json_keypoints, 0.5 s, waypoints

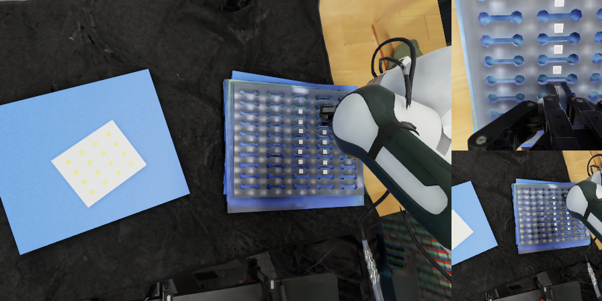R 599 -169 60, 0 -1 -100, -5 100 -1, 6. Camera 448 238 720, 10 -25 -96, 5 -96 26
{"arm": {"points": [598.7, -167.6, 180.3, 599.7, -181.8, 60.4, 598.5, -155.9, 60.1]}}

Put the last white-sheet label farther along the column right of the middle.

{"arm": {"points": [598.8, -167.2, 180.7, 599.0, -178.3, 60.7, 597.9, -156.3, 60.7]}}
